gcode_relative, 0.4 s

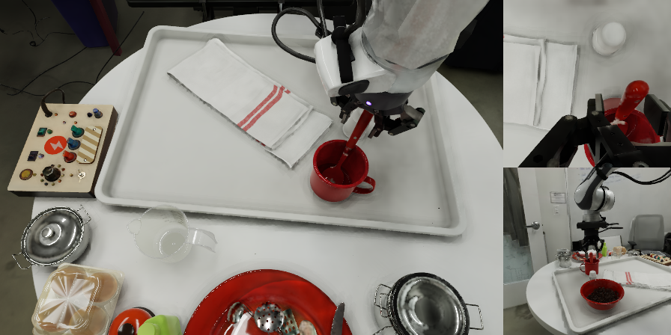R 654 170 124, -17 9 -98, 57 82 -2, 42. Camera 952 -8 557, -45 1 -89, 1 100 0

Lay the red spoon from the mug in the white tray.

G91 G1 X-0.3 Y-0.3 Z0.1 A-0.1 B-0.2 C-0.3 S38.5
